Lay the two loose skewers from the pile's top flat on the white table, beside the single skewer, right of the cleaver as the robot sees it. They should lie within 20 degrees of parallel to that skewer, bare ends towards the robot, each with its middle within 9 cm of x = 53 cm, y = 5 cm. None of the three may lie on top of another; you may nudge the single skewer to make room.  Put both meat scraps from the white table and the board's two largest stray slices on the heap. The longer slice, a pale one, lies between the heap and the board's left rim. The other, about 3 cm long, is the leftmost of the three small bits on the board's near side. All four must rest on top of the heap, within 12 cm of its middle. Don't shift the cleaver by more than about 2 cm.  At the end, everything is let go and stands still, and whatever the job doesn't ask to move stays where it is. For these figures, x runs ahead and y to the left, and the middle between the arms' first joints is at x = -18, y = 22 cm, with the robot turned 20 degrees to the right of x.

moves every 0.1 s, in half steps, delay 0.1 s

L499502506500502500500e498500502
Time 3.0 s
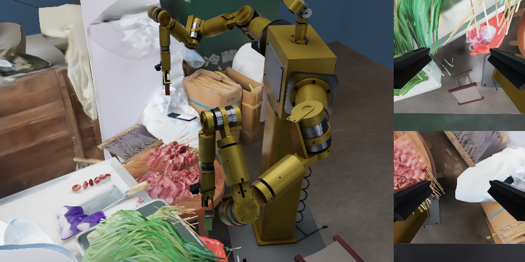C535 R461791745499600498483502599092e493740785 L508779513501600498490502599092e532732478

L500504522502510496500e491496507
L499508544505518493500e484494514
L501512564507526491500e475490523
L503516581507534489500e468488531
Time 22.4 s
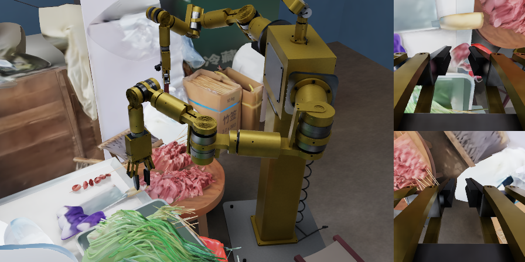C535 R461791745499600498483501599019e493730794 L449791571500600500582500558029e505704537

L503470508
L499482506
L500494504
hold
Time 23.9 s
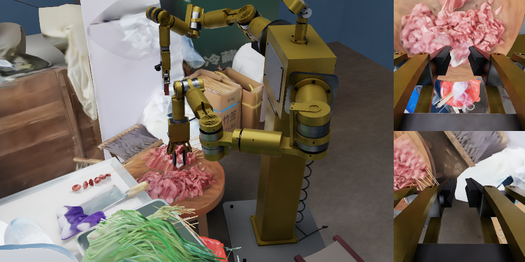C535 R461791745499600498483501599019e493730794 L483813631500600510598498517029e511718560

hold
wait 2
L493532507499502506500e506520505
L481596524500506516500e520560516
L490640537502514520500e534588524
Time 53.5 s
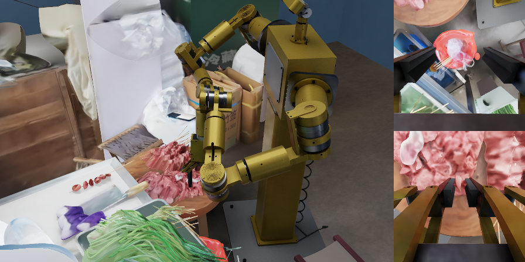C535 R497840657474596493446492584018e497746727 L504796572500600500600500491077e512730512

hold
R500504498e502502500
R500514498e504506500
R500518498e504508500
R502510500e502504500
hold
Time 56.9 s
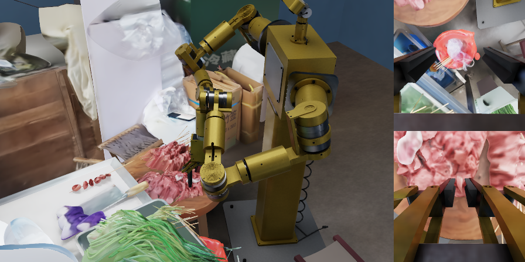C535 R497842656475596493446492584017e498746726 L504796572500600500600500491077e512730512

R500502500500500500491
R500500500500500500495
hold
hold
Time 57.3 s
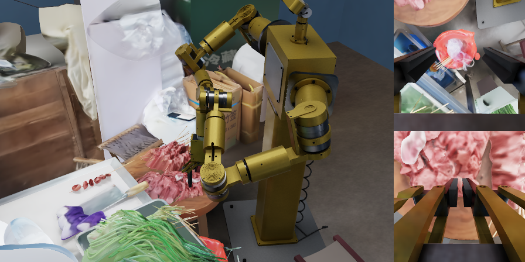C535 R498842656475596492446493584008e498746726 L504796572500600500600500491077e512730512

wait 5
R500500498500500500511
R500500498500500500511
R502494498500500500508
R504486498
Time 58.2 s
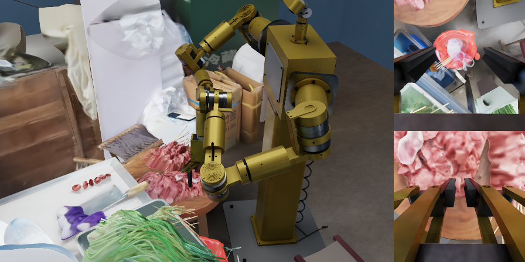C535 R497842656474596493446492584016e497746727 L504796572500600500600500491077e512730512

R504490498495498493500
R504496500490496485500
R497500508491498489500
R493500509491500489500
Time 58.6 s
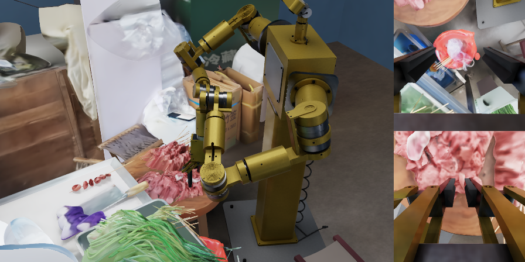C535 R499841656481597487444500583017e495746732 L504796572500600500600500491077e512730512

R499500506490498485500
R495500507491500489500
R495502507
R496502504
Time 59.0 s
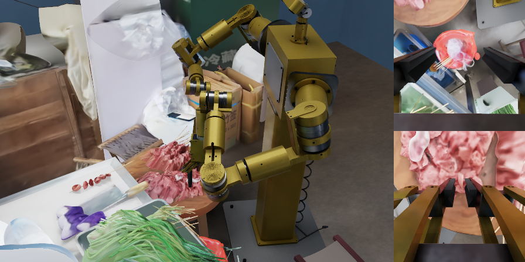C535 R499840657489598481443510582017e493746740 L504796572500600500600500491077e512730512

hold
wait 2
R500506500e502502500
R498516498e504506498
R498518498e506508499
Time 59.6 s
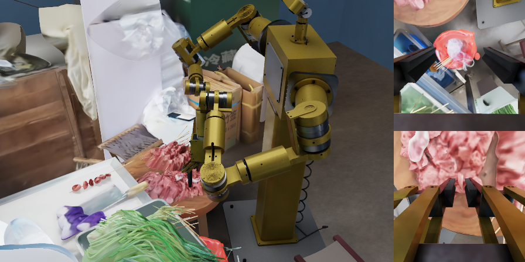C535 R499842656490597480443511582017e493747740 L504796572500600500600500491077e512730512

R498510500e504504498
hold
hold
hold
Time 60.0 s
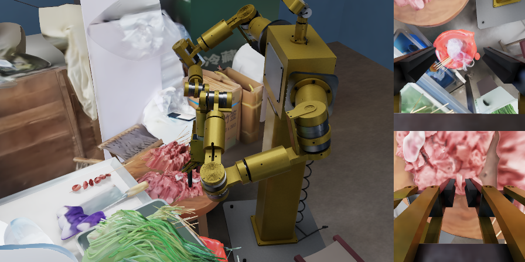C535 R499843656490598481443510582017e494747740 L504796572500600500600500491077e512730512

hold
R500502500500500500491
R500502500500500500491
R500500500500500500494
hold
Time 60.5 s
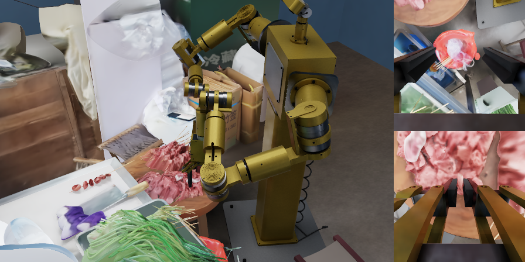C535 R499843656490598480443510582010e494747740 L504796572500600500600500491077e512730512

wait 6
R502490504
R502478504
R500480502
R493484495506510497500
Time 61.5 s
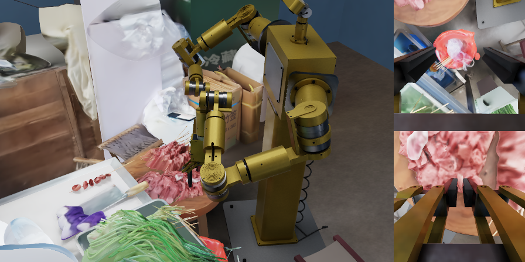C535 R500840657490598481443510581009e493746738 L504796572500600500600500491077e512730512

R487486486515518492500
R486484478515520490500
R489480475513522489500
R489482475515522490500
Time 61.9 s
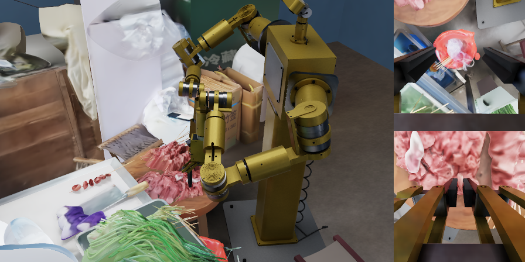C535 R496838655495600493457504590009e495743729 L504796572500600500600500491077e512730512

R489482475515522490500
R496488483507512493500
R501494490
hold
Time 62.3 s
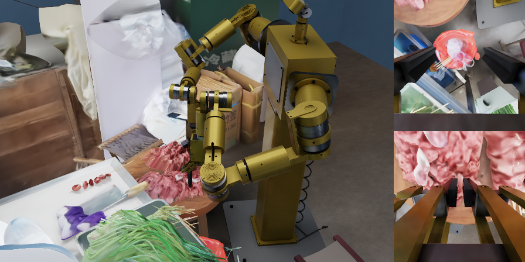C535 R495836652500600500466500594009e497739719 L504796572500600500600500491077e512730512

hold
hold
R495504491e505498491
R481514476e513494473
R474520467e518492464
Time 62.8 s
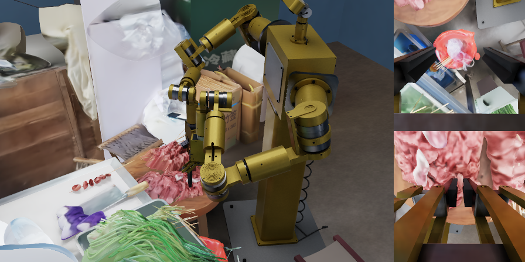C535 R493837650500600500465500594009e498739717 L504796572500600500600500491077e512730512

R483516476e516492470
R495506489e508496485
hold
hold
